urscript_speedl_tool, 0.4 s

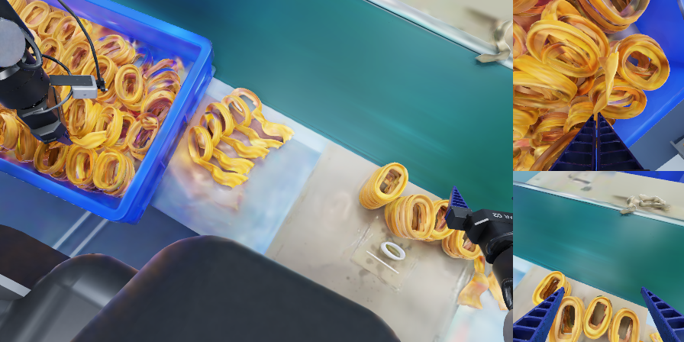R 403 657 124, 13 60 79, 99 -1 -15, 103. L -386 743 254, 10 97 -23, 38 -25 -89, 4. Camera 870, 0 97 25, 100 0 0

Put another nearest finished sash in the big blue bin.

speedl(in_tool([0.000, 0.000, 0.000, 0.00, 0.00, 0.00]), a=5) # right
rq_move(0) # right
speedl(in_tool([-0.002, 0.002, 0.001, -0.01, -0.01, 0.00]), a=5) # left
rq_move(182) # left
